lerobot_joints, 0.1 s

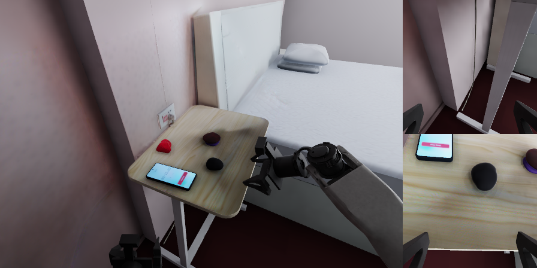R joints -24 -38 24 113 -9 -48 50, 588 -94 70, 43 68 -60, 89 -42 17, 89. L joints -30 3 2 -126 3 26 0, 453 236 -95, 94 -1 -33, -1 -100 0, 89. Torso joints -590. Base. Camera 153 58 520, 81 0 -58, 0 -100 0
{"right_j1.pos": -24.2, "right_j2.pos": -38.4, "right_j3.pos": 23.7, "right_j4.pos": 112.7, "right_j5.pos": -9.4, "right_j6.pos": -48.2, "right_j7.pos": 50.2, "right_grip.pos": 99, "left_j1.pos": -30.0, "left_j2.pos": 2.8, "left_j3.pos": 1.7, "left_j4.pos": -126.5, "left_j5.pos": 3.2, "left_j6.pos": 25.7, "left_j7.pos": 0.0, "left_grip.pos": 99, "t1.pos": -590.0, "forward.pos": 0.0, "left.pos": 0.0, "turn_left.pos": 0.0}

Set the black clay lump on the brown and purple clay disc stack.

{"right_j1.pos": -29.4, "right_j2.pos": -36.6, "right_j3.pos": 27.2, "right_j4.pos": 108.4, "right_j5.pos": -9.5, "right_j6.pos": -50.2, "right_j7.pos": 53.1, "right_grip.pos": 99, "left_j1.pos": -30.0, "left_j2.pos": 2.8, "left_j3.pos": 1.7, "left_j4.pos": -126.5, "left_j5.pos": 3.2, "left_j6.pos": 25.7, "left_j7.pos": 0.0, "left_grip.pos": 99, "t1.pos": -590.0, "forward.pos": -0.2, "left.pos": -0.1, "turn_left.pos": 0.0}
